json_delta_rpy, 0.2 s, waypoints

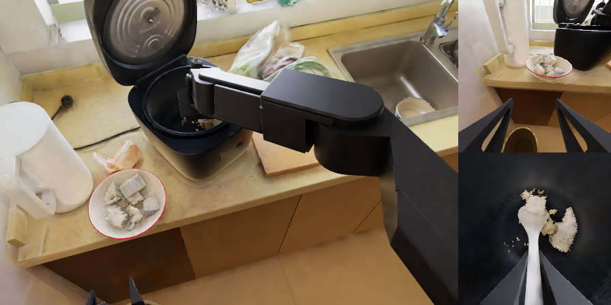R 651 -1 139, 32 8 -94, -7 -99 -11, 16. L 307 253 89, 97 7 -24, 7 -100 0, 70. Camera 113 71 773, 54 -15 -83, -27 -96 0

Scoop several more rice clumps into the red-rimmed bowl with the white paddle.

{"right": {"position": {"x": -3.6, "y": 6.4, "z": -5.6}, "rotation": {"roll": -0.7, "pitch": -0.1, "yaw": 0.9}, "grip": 0.00}, "left": {"position": {"x": 0.5, "y": 0.6, "z": 0.0}, "rotation": {"roll": 0.0, "pitch": 0.0, "yaw": -0.1}}}
